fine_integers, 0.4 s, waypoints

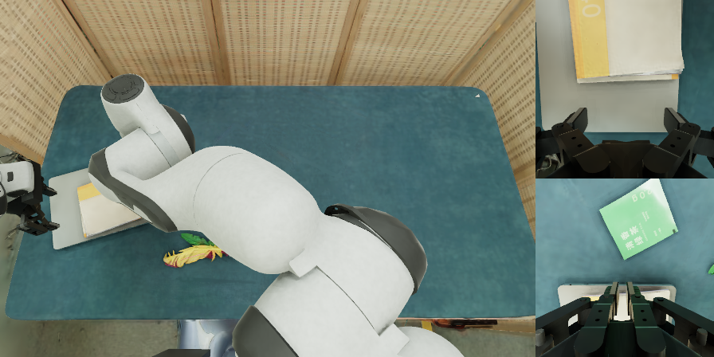R 533 267 102, -2 9 -100, -95 -32 -1, 10. L 429 539 78, 3 -13 -99, -94 -33 1, 85. Camera 211 0 851, 37 0 -93, 1 -100 1
53274,26686,10188,-24961,17938,1020,1013,42877,53939,7826,24897,-17684,1526,8494

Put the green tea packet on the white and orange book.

53017,26346,9778,-24992,17974,1406,1010,43013,55029,8061,24998,-17906,1375,8500
